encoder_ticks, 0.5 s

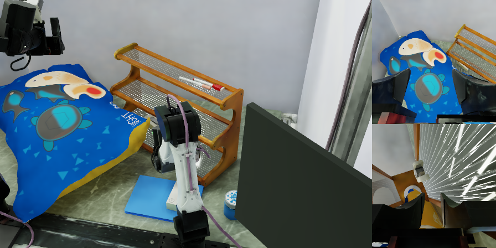R joints 29 112 34 49 19 101, 404 -104 43, 89 12 -44, -44 -4 -90, 33. L joints -41 76 110 -59 -44 -21, 296 199 456, 95 10 -30, 13 -99 5, 87. Camera -710 -437 1030, 77 17 -61, 21 -98 0
2380,3317,2440,2603,2267,3198,33,1577,2910,3300,1372,1545,1813,87

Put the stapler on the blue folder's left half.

2376,3322,2460,2630,2227,3199,32,1577,2910,3300,1372,1545,1813,88
